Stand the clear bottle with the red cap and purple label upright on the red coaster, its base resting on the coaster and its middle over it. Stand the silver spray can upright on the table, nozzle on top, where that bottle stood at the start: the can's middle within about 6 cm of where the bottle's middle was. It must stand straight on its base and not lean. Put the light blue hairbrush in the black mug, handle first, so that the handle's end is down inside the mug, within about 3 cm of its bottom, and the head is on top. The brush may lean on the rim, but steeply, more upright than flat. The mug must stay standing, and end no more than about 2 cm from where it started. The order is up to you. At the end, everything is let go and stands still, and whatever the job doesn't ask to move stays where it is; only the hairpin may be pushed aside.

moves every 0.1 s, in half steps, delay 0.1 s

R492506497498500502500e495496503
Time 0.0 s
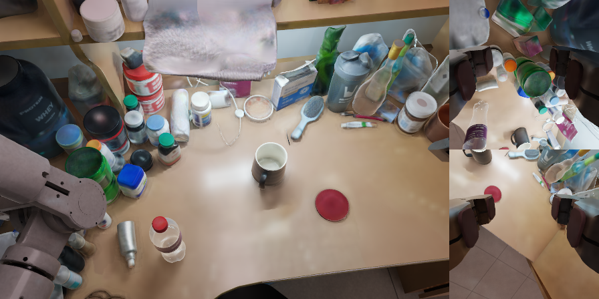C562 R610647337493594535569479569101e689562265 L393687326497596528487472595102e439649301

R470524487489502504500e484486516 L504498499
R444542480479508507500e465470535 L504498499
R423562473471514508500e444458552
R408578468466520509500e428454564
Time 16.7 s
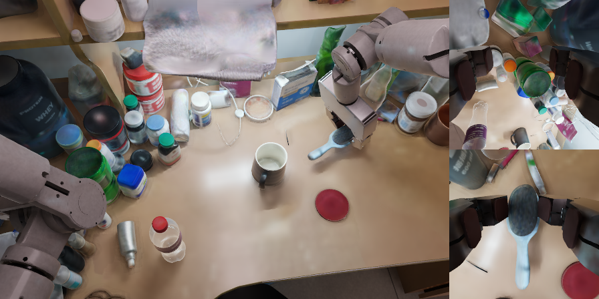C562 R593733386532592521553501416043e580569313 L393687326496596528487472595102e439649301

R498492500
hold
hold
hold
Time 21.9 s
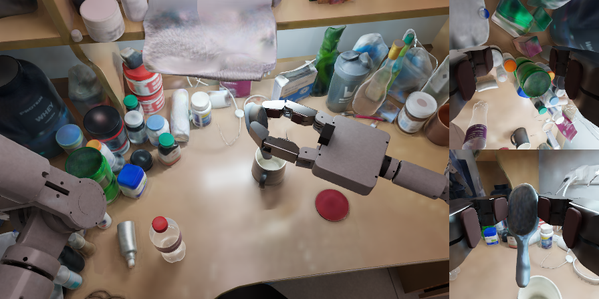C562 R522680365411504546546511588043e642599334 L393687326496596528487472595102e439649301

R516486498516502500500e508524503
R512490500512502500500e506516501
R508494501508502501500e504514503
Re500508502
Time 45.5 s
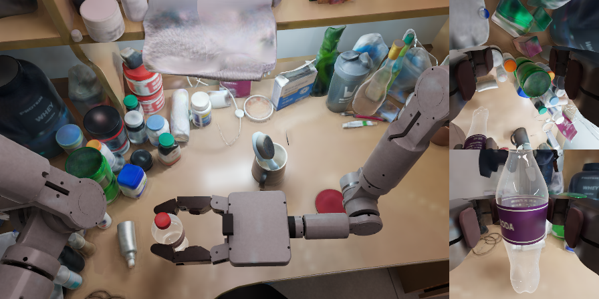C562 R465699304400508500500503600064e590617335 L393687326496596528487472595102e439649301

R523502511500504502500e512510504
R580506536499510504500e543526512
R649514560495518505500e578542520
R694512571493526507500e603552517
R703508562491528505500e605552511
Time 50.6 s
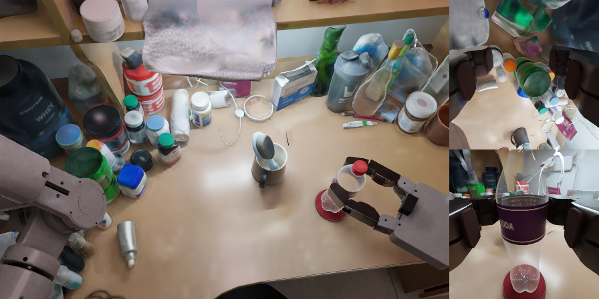C562 R572705339419507558558503582068e646642332 L393687326496596528487472595102e439649301

R504500499500500500520
R502498498500500500515
R505500497500500500514
R507500495500500500509 Le492506501
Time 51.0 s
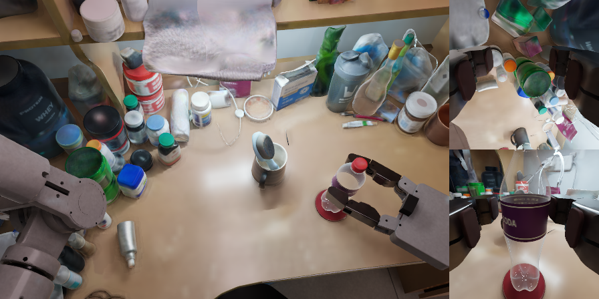C562 R573705339419507558558503581094e646642332 L393687326496596528487472595102e439649301

R509500493 Le492506501
R511500494
R516498490
R518496486
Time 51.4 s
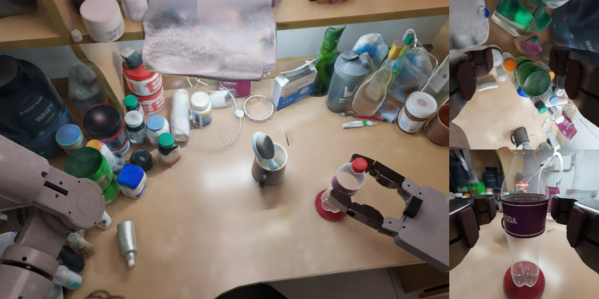C562 R575705338419507558558503581100e647643331 L393686326497596528487472595102e438649301

R520498485
R518498486
R513498492
R511498492 L500500500500500500492
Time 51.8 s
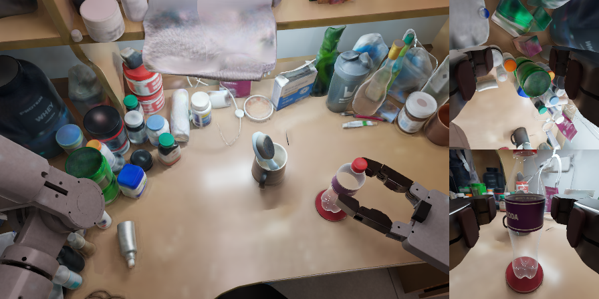C562 R579704335419507558558503581100e650645330 L393686326497596528487472595102e438649301

R514498490 L500500500500500500492
R514498490
R509500495
R507500495 L500500500500500500494
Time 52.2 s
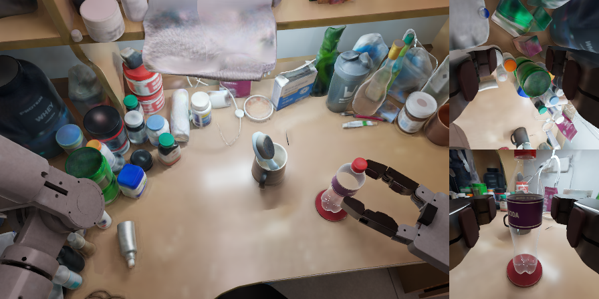C562 R581704333419507558558503581100e651646329 L393686326497596528487472595091e438649301

R509498493 L500500500500500500492
R509498493 L500500500500500500506
R509500495
R507500495
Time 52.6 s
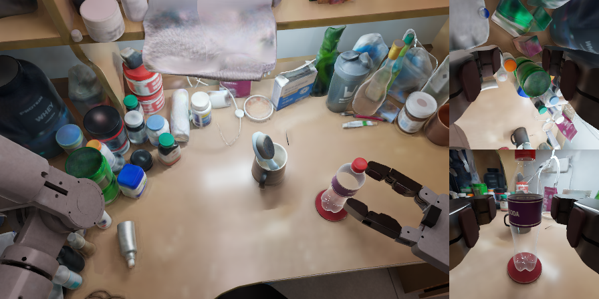C562 R583703332419507558558503581100e652646328 L393686326497596528487472595081e438649301

R507498495 L500500500500500500491
R507498495 L500500500500500500495
R507500497 L500500500500500500506
R505500497
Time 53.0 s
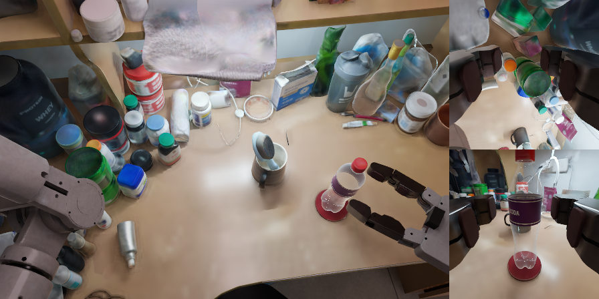C562 R584703331419507558558503581100e653647328 L393686326497596528487472595072e438649301

R505500497
R505500497
R505498497e508494497
R505498497e508494497
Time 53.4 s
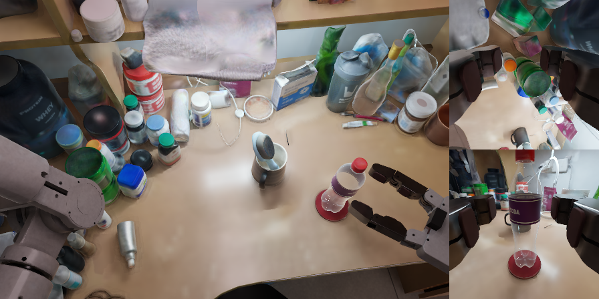C562 R585703330419507558558503581100e653647327 L393686326497596528487472595074e438649301

R504500499
R502500498
R502498498 L500500500500500500492
R504500499 L500500500500500500494
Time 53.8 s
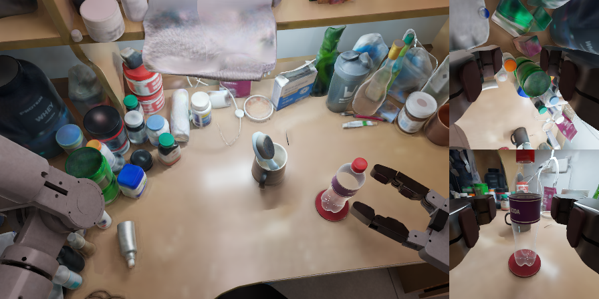C562 R586703330419507558558503581100e655647327 L393686326497596528487472595069e438649301

R504500499
R505500497
R505500497
R502500498
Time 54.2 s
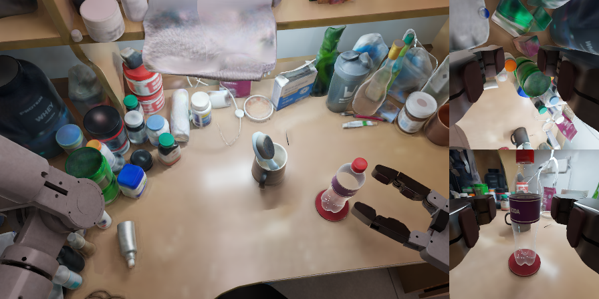C562 R586703329419507558558503581100e655647326 L393686326497596528487472595062e438649301

L500500500500500500506
hold
hold
hold
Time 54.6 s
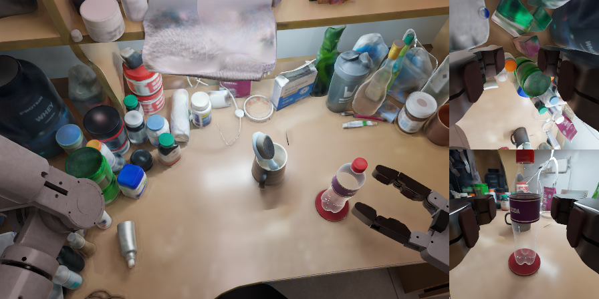C562 R586703329419507558558503581100e655647326 L393686326497596528487472595063e438649301

hold
L500500500500500500506
hold
L500500500500500500506
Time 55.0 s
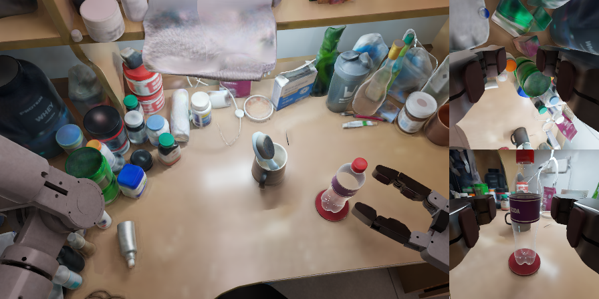C562 R586703329419507558558503581100e655647326 L393686326497596528487472595063e438649301

hold
hold
hold
hold
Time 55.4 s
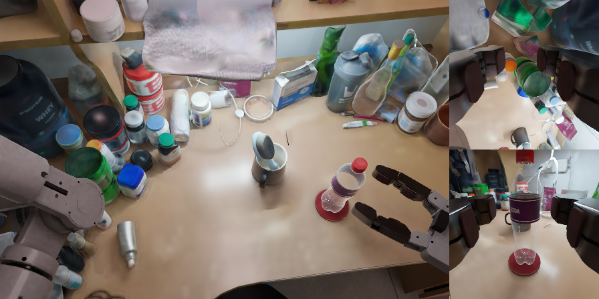C562 R586703329419507558558503581100e655647326 L393686326497596528487472595062e438649301

L500500500500500500506
hold
L500500500500500500505
hold
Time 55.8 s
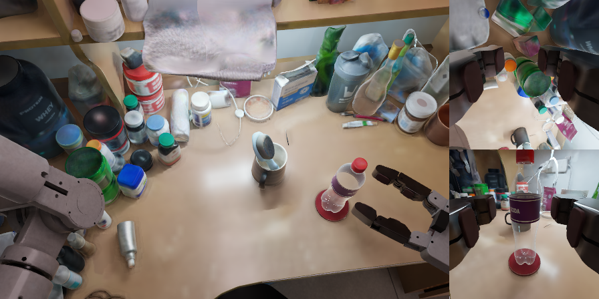C562 R586703329419507558558503581100e655647326 L393686326497596528487472595066e438649301

hold
hold
hold
L500500500500500500506
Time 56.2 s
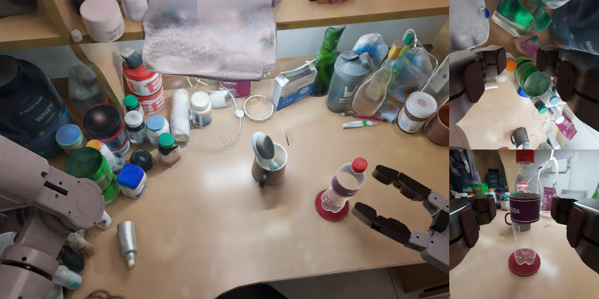C562 R586703329419507558558503581100e655647326 L393686326497596528487472595062e438649301

hold
L500500500500500500506
hold
hold
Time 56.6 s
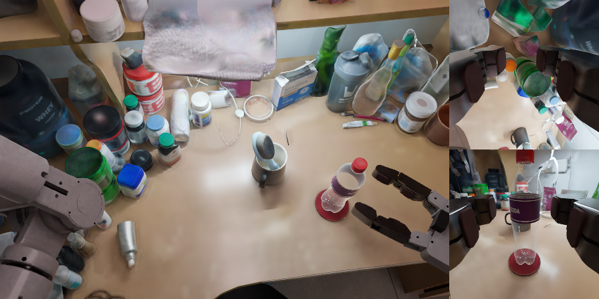C562 R586703329419507558558503581100e655647326 L393686326497596528487472595062e438649301

hold
hold
L500500500500500500507
hold
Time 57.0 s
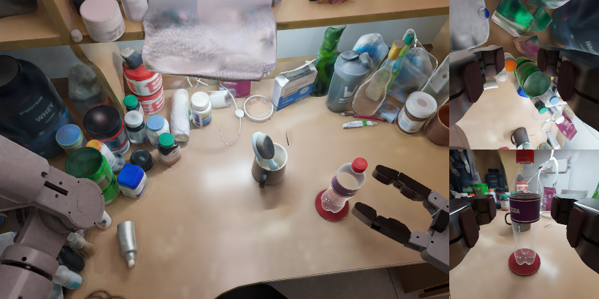C562 R586703329419507558558503581100e655647326 L393686326497596528487472595062e438649301

L500500500500500500505
hold
hold
hold
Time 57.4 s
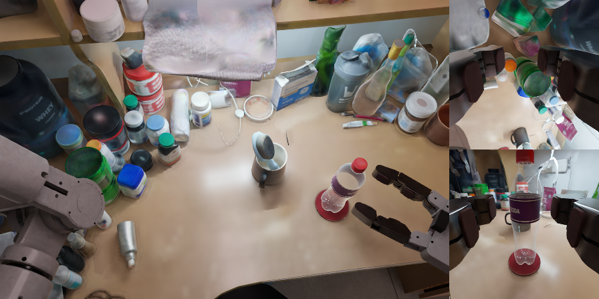C562 R586703329419507558558503581100e655647326 L393687326497596528487472595064e438649301

hold
L500500500500500500505
hold
L500500500500500500505
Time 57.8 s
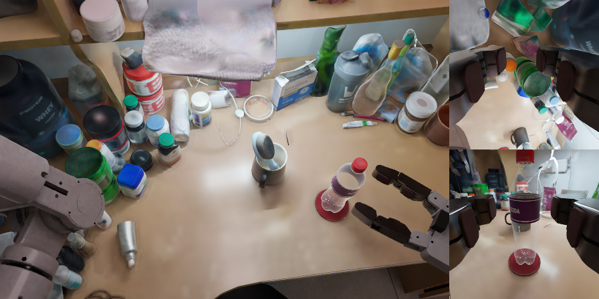C562 R586703329419507558558503581100e655647326 L393687326497596528487472595063e438649301

hold
hold
hold
hold
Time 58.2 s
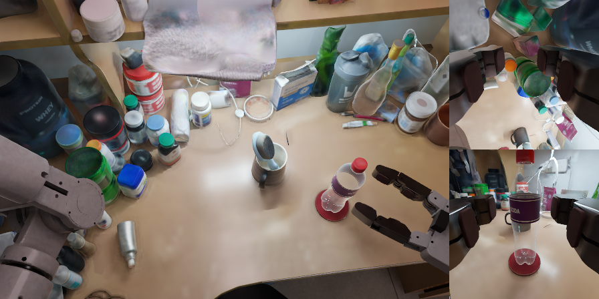C562 R586703329419507558558503581100e655647326 L393687326497596528487472595062e438649301

L500500500500500500506
hold
L500500500500500500505
hold
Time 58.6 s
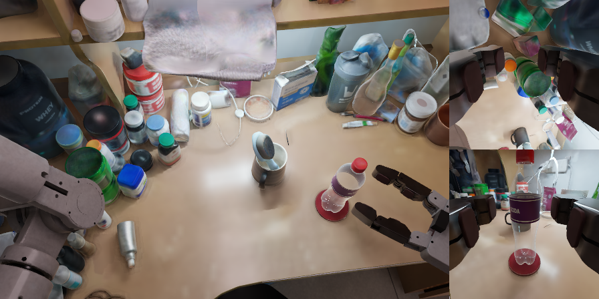C562 R586703329419507558558503581100e655647326 L393687326497596528487472595063e438649301

hold
hold
hold
L500500500500500500507
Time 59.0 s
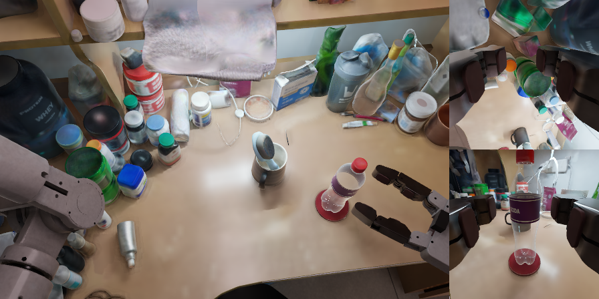C562 R586703329419507558558503581100e655647326 L393687326497596528487472595062e438649301

hold
hold
hold
hold
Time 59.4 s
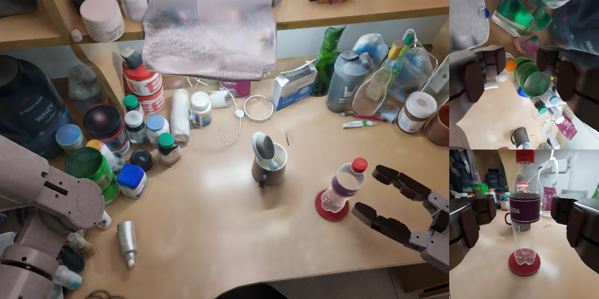C562 R586703329419507558558503581100e655647326 L393687326497596528487472595063e438649301

hold
hold
L500500500500500500506
hold
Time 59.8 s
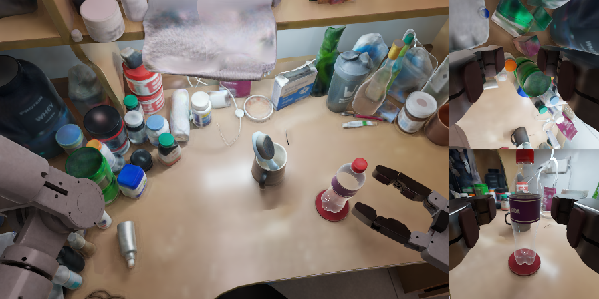C562 R586703329419507558558503581100e655647326 L393687326497596528487472595062e438649301

L500500500500500500505
hold
hold
hold
